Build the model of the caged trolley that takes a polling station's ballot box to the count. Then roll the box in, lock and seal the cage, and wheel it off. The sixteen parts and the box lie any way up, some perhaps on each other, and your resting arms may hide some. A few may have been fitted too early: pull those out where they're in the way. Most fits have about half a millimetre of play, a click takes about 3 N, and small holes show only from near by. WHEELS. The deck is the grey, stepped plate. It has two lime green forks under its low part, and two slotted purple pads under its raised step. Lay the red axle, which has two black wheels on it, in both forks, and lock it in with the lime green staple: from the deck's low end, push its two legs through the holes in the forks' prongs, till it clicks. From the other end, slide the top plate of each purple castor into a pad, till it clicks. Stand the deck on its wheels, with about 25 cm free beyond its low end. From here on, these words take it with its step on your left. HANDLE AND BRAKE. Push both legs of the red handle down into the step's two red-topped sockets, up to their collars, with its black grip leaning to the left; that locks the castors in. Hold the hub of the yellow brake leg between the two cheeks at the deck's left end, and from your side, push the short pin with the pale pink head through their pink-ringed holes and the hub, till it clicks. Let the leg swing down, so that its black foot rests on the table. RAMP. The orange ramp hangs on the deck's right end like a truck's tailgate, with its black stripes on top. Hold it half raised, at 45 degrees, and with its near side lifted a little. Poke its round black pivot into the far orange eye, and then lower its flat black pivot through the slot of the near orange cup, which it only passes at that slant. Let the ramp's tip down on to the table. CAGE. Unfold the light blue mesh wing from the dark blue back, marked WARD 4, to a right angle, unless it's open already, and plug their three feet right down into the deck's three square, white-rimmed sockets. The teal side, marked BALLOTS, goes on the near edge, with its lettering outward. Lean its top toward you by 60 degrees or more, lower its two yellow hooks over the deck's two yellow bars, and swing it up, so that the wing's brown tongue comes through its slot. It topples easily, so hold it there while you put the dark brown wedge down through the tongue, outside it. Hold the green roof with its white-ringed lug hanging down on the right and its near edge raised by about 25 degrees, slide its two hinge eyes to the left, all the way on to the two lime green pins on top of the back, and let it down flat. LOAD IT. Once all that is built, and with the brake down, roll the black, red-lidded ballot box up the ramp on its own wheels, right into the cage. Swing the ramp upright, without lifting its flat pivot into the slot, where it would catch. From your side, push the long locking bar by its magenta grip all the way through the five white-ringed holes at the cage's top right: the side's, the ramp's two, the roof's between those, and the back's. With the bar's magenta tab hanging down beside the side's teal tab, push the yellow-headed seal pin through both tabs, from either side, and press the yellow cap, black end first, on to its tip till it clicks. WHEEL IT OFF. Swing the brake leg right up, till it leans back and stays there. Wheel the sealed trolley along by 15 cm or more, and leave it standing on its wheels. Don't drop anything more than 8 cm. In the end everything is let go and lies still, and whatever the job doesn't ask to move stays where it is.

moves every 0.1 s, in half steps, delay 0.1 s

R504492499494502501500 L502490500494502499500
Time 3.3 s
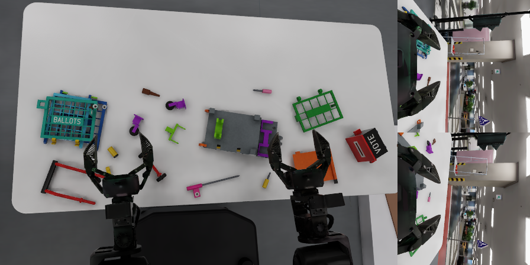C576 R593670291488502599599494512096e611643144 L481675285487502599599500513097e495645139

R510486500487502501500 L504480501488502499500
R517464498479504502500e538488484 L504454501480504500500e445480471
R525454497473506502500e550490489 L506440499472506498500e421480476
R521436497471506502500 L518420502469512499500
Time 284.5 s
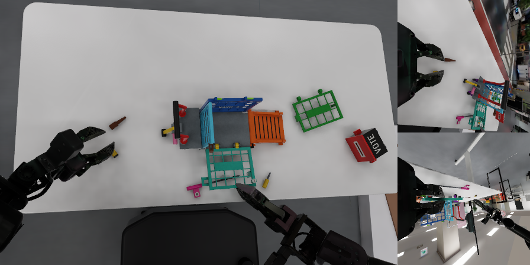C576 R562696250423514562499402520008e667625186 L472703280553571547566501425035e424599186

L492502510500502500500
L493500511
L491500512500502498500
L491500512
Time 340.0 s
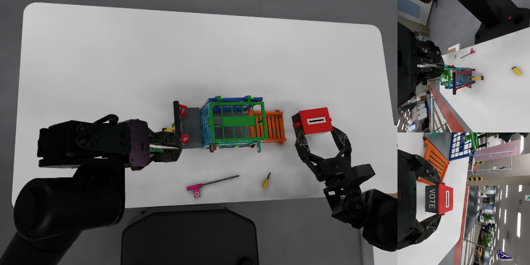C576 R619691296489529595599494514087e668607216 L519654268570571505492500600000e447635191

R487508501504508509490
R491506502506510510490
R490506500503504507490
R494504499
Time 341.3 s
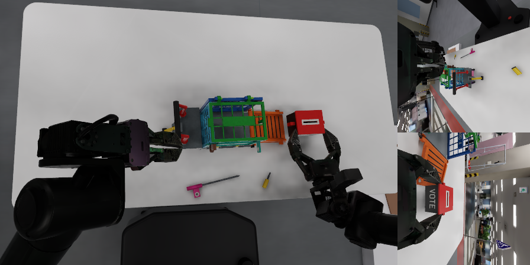C576 R618697296492526596600499508087e662616218 L519654268570571505492500600000e447635191

R496510499500500498514
R498504500500500498510
R498502500500500500509
R498502502500500500505
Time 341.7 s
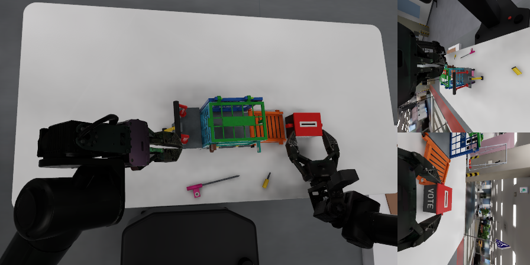C576 R618698296493525596600498508093e661617218 L519654268570571505492500600000e447635191

hold
hold
hold
hold
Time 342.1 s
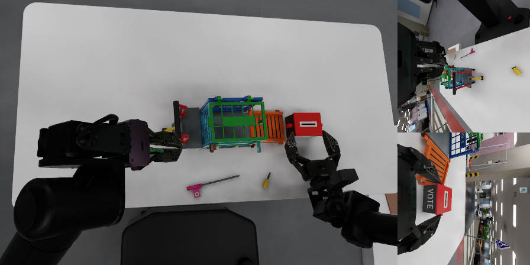C576 R617698296493525596600498508097e661617217 L519654268570571505492500600000e447635191

R500498490
R502496480
R504490464498498500500
R508488453496496499500
R511480461495488495500
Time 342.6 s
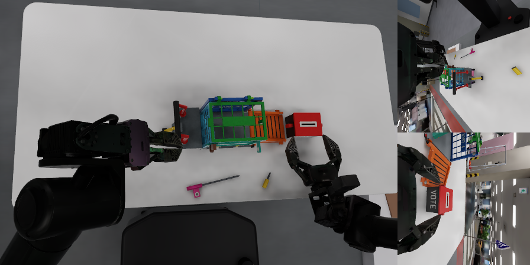C576 R617697290491526596599498510097e664614216 L519654268570571505492500600000e447635191

R510474475493482492500
R512470494490474488500e554428469
R511468505489468485500e556418461
R521464515489470485500
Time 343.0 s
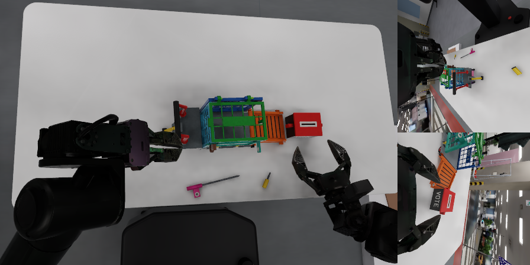C576 R619693286476535590595491529097e673603210 L519654268570571505492500600000e447635191

R516464518489470485500
R517468516489470485460
R516470518490468488460
R518474518490468488460
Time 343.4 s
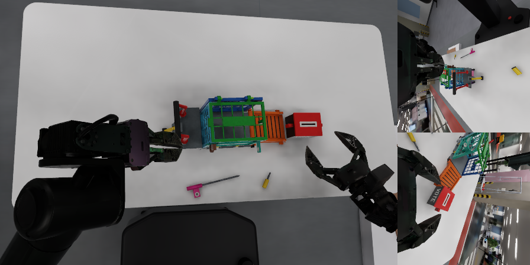C576 R620690288461545580586486550085e679591203 L519654268570571505492500600000e447635191

R522476521491470486460
R521476523491470484465
R521478525491468484475
R521482525491468486487
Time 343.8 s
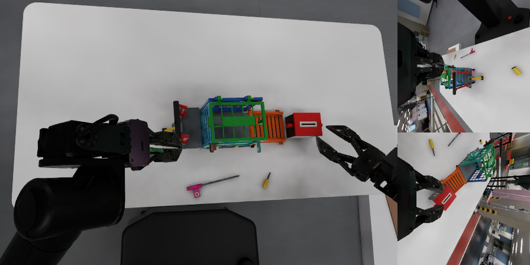C576 R623687289447559561567484573030e682585198 L519654268570571505492500600000e447635191

R523486526491470486500
R521494523491468486500
R518494522491468486500
R520500521489468483500
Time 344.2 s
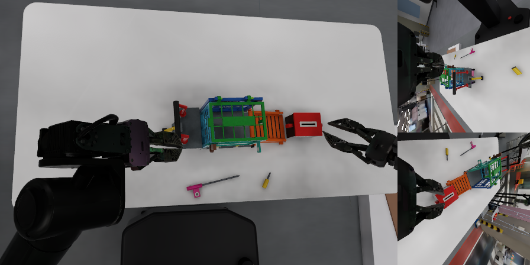C576 R627687291441569542546485588027e680584203 L519654268570571505492500600000e447635191

R518502518489466483500
R518504520489466485500
R516506518489468485500e476512552
R517510516491468484500e475516550
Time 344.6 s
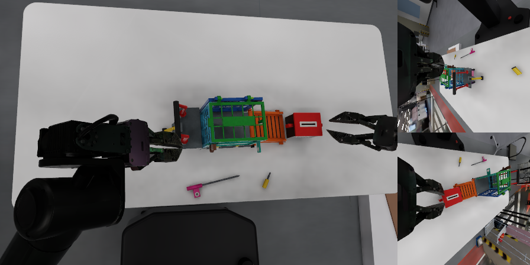C576 R630688293441577523524490596027e677584212 L519654268570571505492500600000e447635191

R512514511490472488500
R508510508493480492500
R508510508493484492500
R509514504492482490500
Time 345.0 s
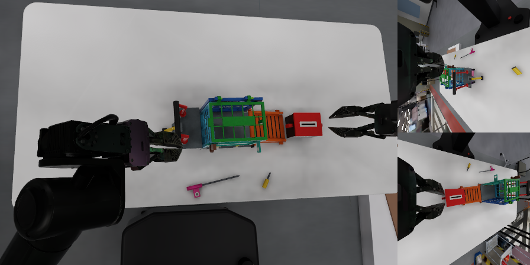C576 R632690295444583508506494600027e672586221 L519654268570571505492500600000e447635191

R507514506494480490500
R507512504493484492500
R508510502493486492500
R504506501497492495500
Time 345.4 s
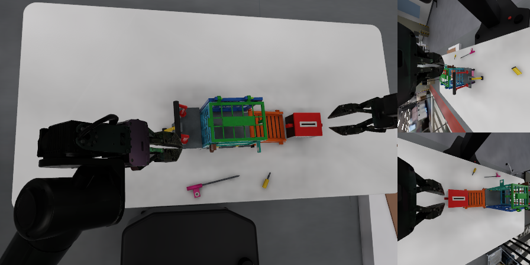C576 R633693296449586497493500600027e667588227 L519654268570571505492500600000e447635191

hold
hold
hold
R498506498
R495510497
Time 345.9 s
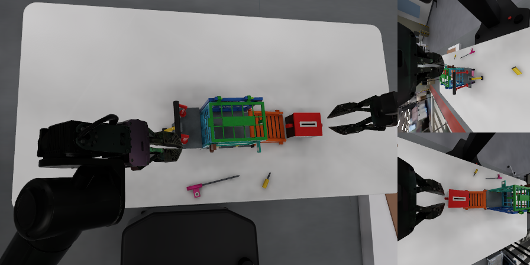C576 R633693296450587495491500600027e666589229 L519654268570571505492500600000e447635191

R489520495502500500488
R483528494500500500488
R477530491498498500490
R475528494
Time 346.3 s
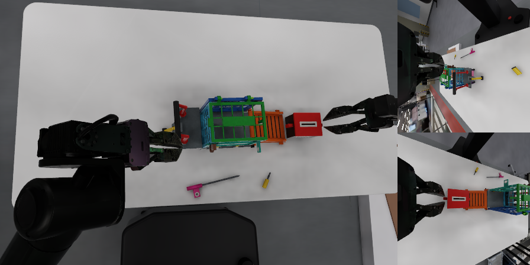C576 R630698295450587496491500600016e665591230 L519654268570571505492500600000e447635191

R471520493
R465514492
R454508494
R453504498502500502500
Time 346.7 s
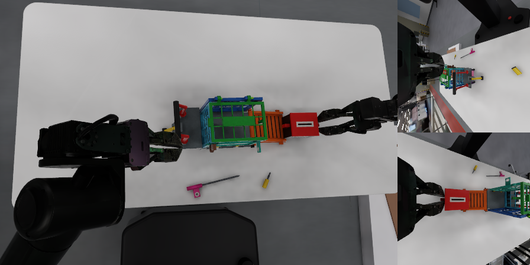C576 R624701295451587496492500600015e663592231 L519654268570571505492500600000e447635191

R451504497500498508500
R454504496499498512500
R456502496498500516500
R456498496498500518500
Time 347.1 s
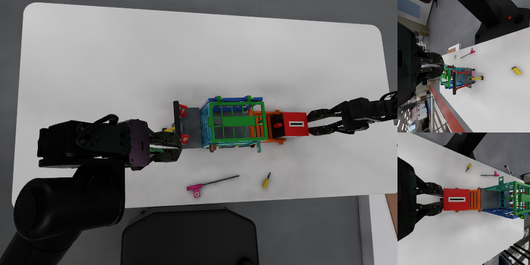C576 R615702294444583496492499600015e662594232 L519654268570571505492500600000e447635191

R458494497498500518500
R456490496498500518500
R458488497498498518500
R456488496498498516500
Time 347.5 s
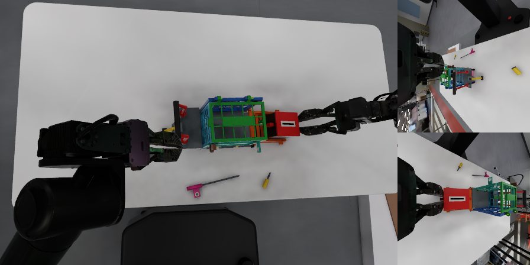C576 R607700294434575495491499600015e660598232 L519654268570571505492500600000e447635191

R456488496498500516500e495524495
R456486496498500516500e495524493
R456486496498500518500
R458484497498500516500
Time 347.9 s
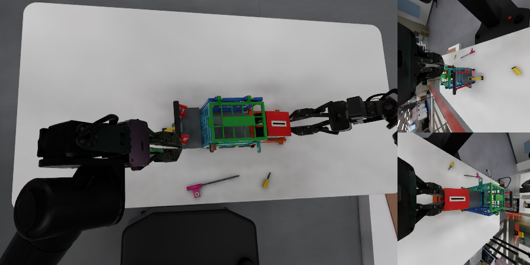C576 R599697293427568494492500600015e659601232 L519654268570571505492500600000e447635191

R456486496499500514500
R456484496499500514500
R452482495499498514500
R454482494499498512500
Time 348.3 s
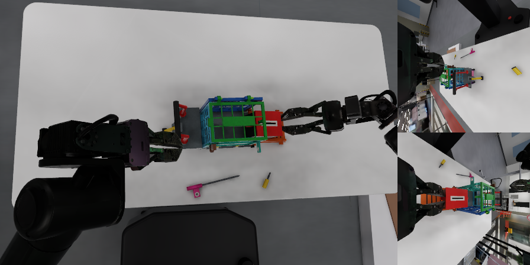C576 R590694293420560494492500600015e657604232 L519654268570571505492500600000e447635191

R454484496499498512500
R454484496499500512500
R454488496499500514500
R454490496499498514500
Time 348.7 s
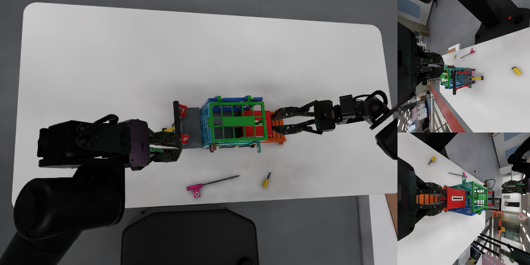C576 R582691292415552494492499600015e655606233 L519654268570571505492500600000e447635191

R454496494497498512500
R456498494498500510500
R460498495501500506500
R462498496
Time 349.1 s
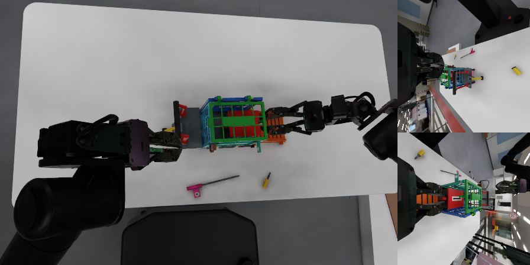C576 R573691292412547493492500600015e652609234 L519654268570571505492500600000e447635191

R468498495e494510499
R474496496e494510499
R480494500
R484498498
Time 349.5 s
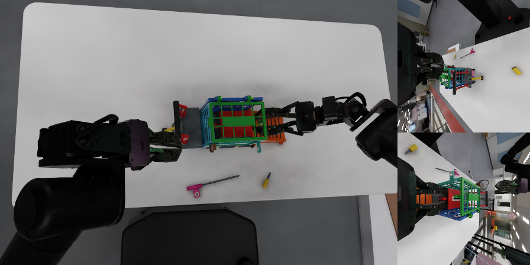C576 R569691291412546493492499600015e652610234 L519654268570571505492500600000e447635191

R488498499
R488498497
R506494501500500502511
R520490502500498502511
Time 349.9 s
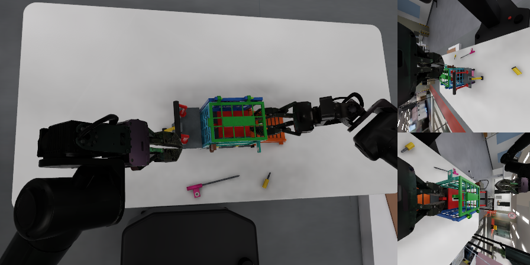C576 R567690291411546493491500600017e652610234 L519654268570571505492500600000e447635191

R534488503500500500509
R536490506
R530488505
R523488505
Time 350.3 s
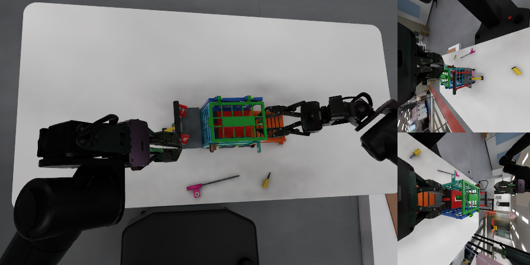C576 R573689291411546492491500600025e654609233 L519654268570571505492500600000e447635191

R521490507
R517490506
R515490505
R517490506
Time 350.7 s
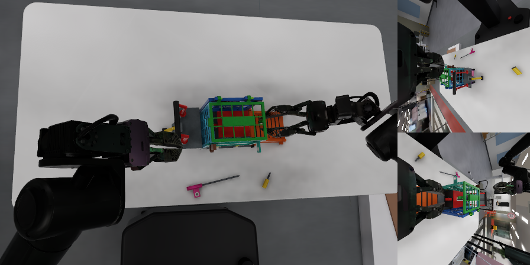C576 R577688291411546492491500600025e655609232 L519654268570571505492500600000e447635191

R515490505
R513492505
R507494506
R503496505
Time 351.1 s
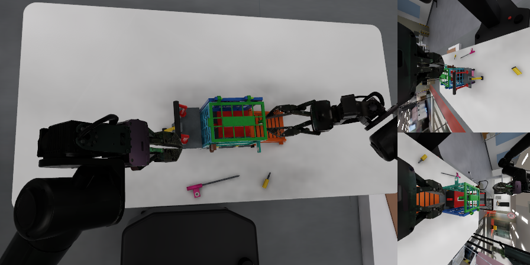C576 R579687291412546492491500600025e655608232 L519654268570571505492500600000e447635191

R502496502
R500496502
R500496502
R500496502
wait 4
R500496498500506502500 L511504507499500504500
R501492496502512502500 L524508513498500510500
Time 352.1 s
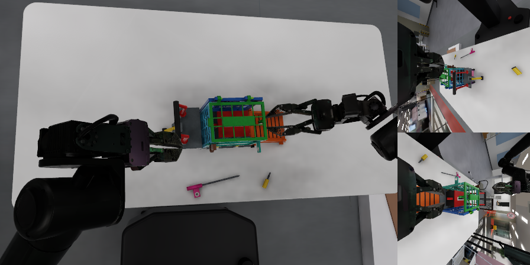C576 R579686292411545494493499600025e657607230 L519654268570572505492501600000e448634194

R504488493502522502500 L544514522498502518540
R503486486502528502500 L559516530499502522540
R502490484500518502500 L547508519500504516538
R500492482499516504500 L547508521500504516519e514468573
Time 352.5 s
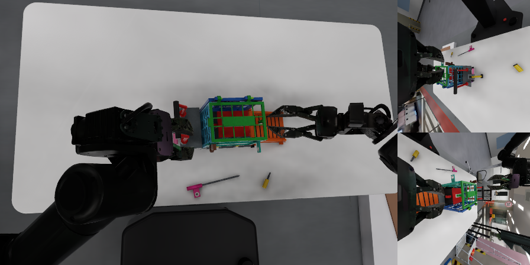C576 R580684292411544508508498600025e664604225 L527657273561579505491501600031e450632205

R503490488501524504500 L553516530499500522508e525458592
R506496481502522502500 L556514527499502522500
R503498476500522502475 L557514527499504522500
R503498478499526504475 L559518531499502524500
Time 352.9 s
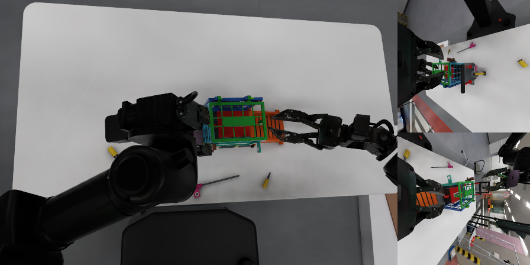C576 R581681291412541523524496597022e670601219 L536660278550587504491501600044e456625220

R503502476499524504482 L555516529499502522500e557448582
R504506474499526504500 L553514528499502524500e565442578
R504506474501532504500 L553514536500500527500
R502508474500520502500 L542510524500502518500
